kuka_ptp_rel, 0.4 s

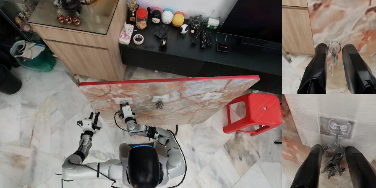R joints -55 -2 59 8 61 17 -63, 349 102 442, 88 26 -40, 28 -96 0, 27. L joints -21 105 -73 -18 -89 -43 2, 303 277 458, 95 -14 -29, -15 -99 1, 17. Camera 53 17 1440, 35 -2 -94, -5 -100 0

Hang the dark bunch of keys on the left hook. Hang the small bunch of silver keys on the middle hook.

R: PTP_REL {A1 -0.01, A2 0.15, A3 -0.01, A4 -0.25, A5 0.09, A6 0.16, A7 -0.37}
R: GRIP(18.6)
L: GRIP(1.6)
